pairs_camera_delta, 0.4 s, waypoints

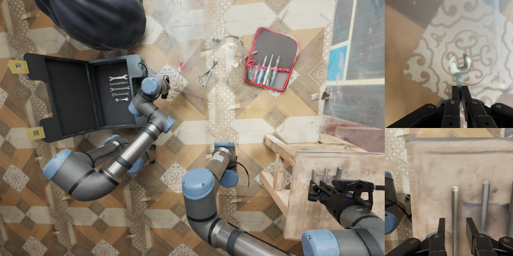R 431 195 625, 12 -19 97, 99 1 -12, 26. L -143 -240 1077, 12 -19 97, 13 -97 -21, 6. Camera 1175, -12 20 -97

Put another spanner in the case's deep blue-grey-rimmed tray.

R: position x=+0 y=+0 z=+0 grip=-1 | L: position x=-200 y=+47 z=-22 rotation rx=-1.0 ry=+2.1 rz=-10.1 grip=-6
